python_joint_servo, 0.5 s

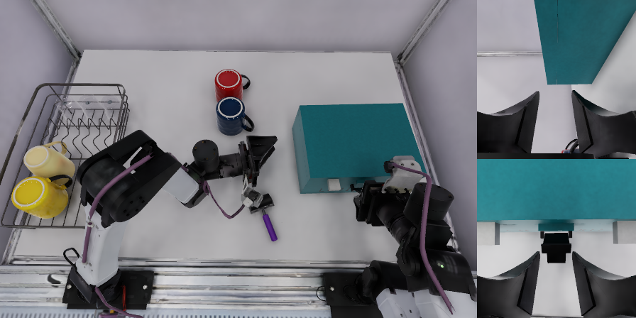R joints -7 25 18 -33 -7 -5, 198 -309 89, 78 3 -62, 3 -100 0, 46. L joints -41 127 46 79 39 91, 332 -85 99, 18 -98 -2, -1 2 -100, 45. Camera -1 0 728, 43 0 -90, 1 -100 0
right.servo_j([-0.130, 0.430, 0.323, -0.574, -0.125, -0.092])
right.gripper.move(0.046)
left.servo_j([-0.709, 2.212, 0.804, 1.382, 0.681, 1.588])
left.gripper.move(0.045)

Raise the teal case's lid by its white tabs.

right.servo_j([0.031, 0.296, 0.546, -0.843, 0.073, 0.118])
left.gripper.move(0.044)
